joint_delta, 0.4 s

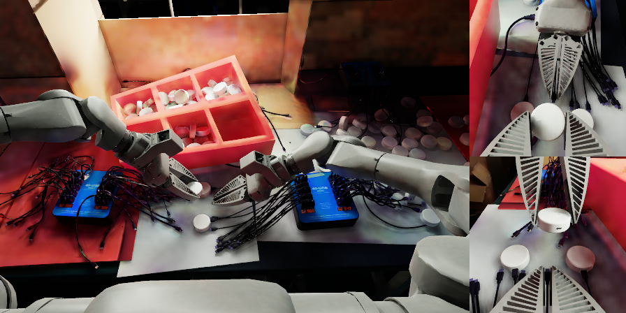R joints -29 -52 -87 -88 40 0 47, 457 22 32, -4 81 -59, 100 4 0, 8. L joints -12 64 117 -113 -54 29 -36, 463 89 90, 5 -53 -85, -99 -15 3, 48. Camera -34 -32 801, 65 0 -76, -2 -100 -2

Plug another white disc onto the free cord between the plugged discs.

R500500500500500500500492 L544486516546565403477489
